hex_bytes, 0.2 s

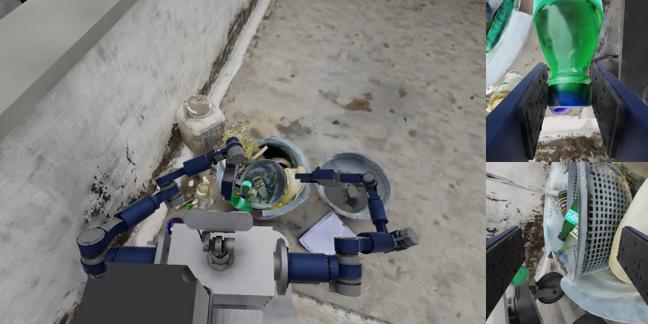R 301 1179 653, -85 46 25, 51 83 20, 67. L -42 1132 539, -7 97 -22, -15 -23 -96, 28. Camera 1554, 2 85 53, 100 -2 0

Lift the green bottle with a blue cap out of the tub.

7ED7FD7EE8117EE7FE361800800800800800800CD7
